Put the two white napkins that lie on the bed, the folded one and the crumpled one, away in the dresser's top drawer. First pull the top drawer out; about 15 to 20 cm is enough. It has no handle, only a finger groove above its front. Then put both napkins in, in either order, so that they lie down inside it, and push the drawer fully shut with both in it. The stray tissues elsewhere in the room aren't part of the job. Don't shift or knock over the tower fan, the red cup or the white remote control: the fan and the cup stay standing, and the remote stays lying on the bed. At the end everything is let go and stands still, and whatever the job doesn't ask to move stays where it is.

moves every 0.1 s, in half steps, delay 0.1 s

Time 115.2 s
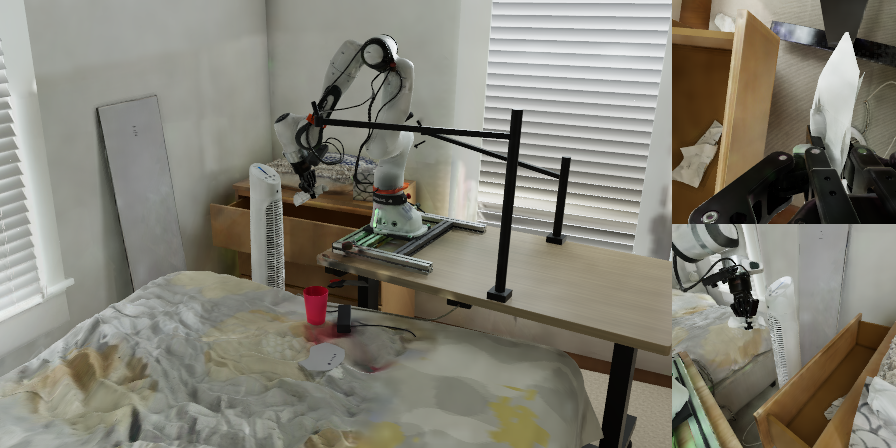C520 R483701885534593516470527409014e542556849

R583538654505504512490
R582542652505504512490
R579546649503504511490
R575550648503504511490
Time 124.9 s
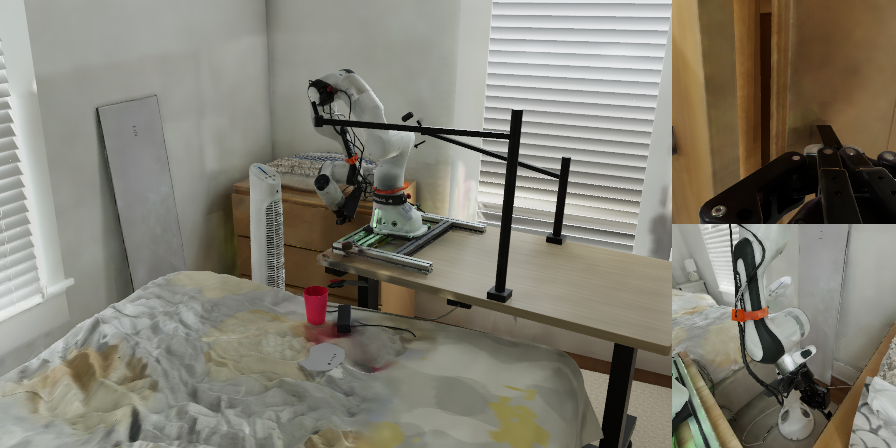C520 R519751955534569564470572438000e501594893

R502522542e515522534
R498522535e512520531
R496522528
R493522523
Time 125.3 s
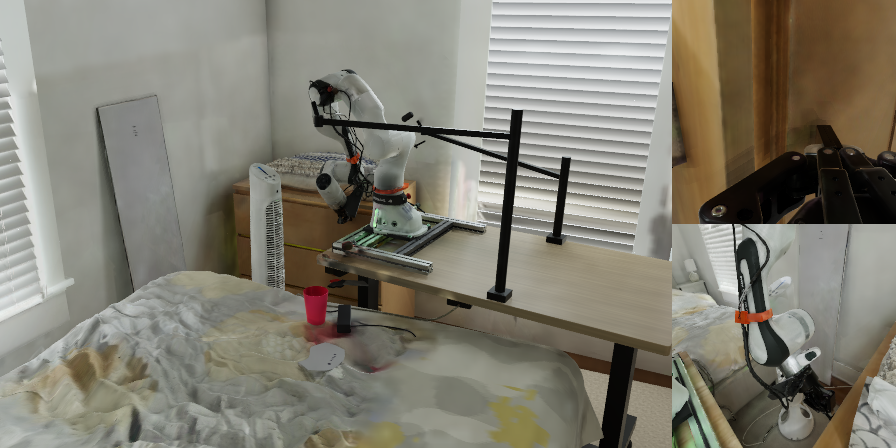C520 R520751958534569564470572438000e502594895

R492522521
R494520519
R497516516
R498510512
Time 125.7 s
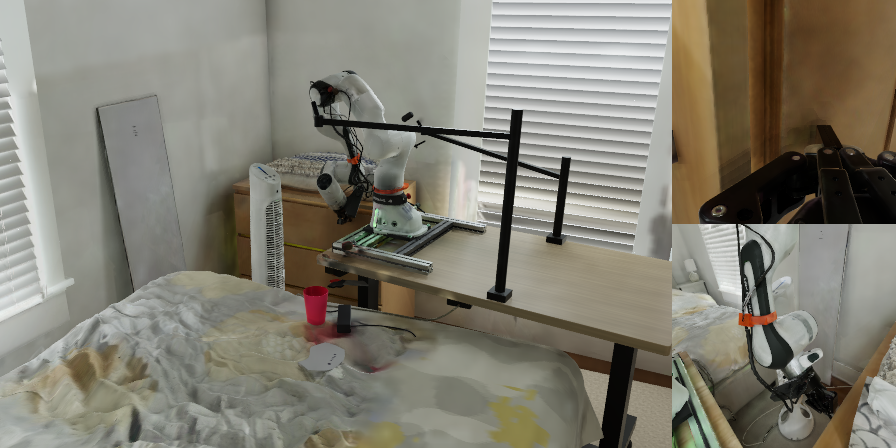C520 R519753959532570563470571436000e503595897

R501502511
R503498511
R503496509
R505494510
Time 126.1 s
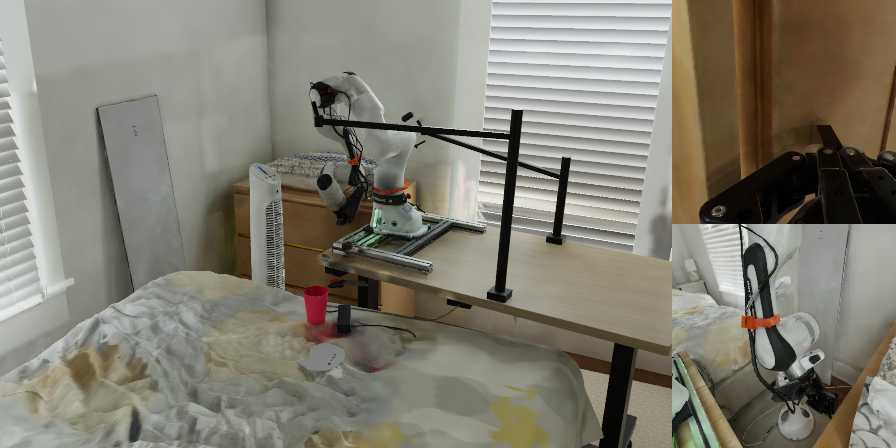C520 R519755960531571563469570436000e503597898

R505494510
R505494510
R505494510
R505494510
R505494510
R505494510
R495480488502500499530
R485466466502500499530
R474452446502500499540
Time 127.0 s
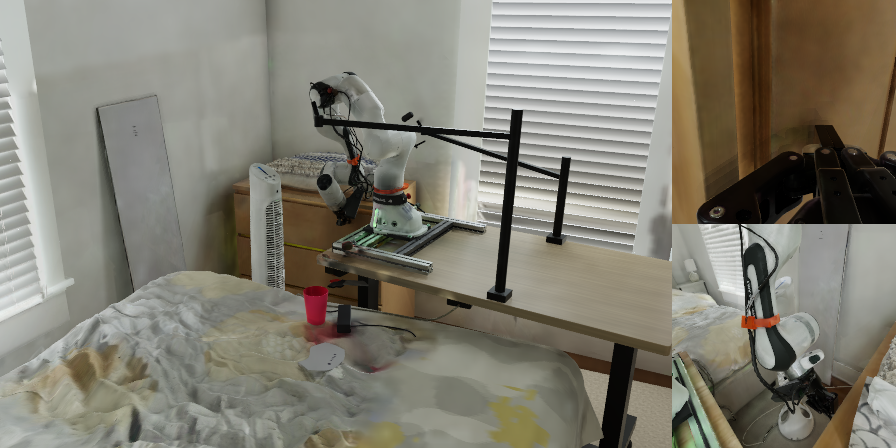C520 R518755959531572563469570435008e503596898

R470434433505502497540
R464424416503502497540
R465420400501500496540
R478434412499500496540
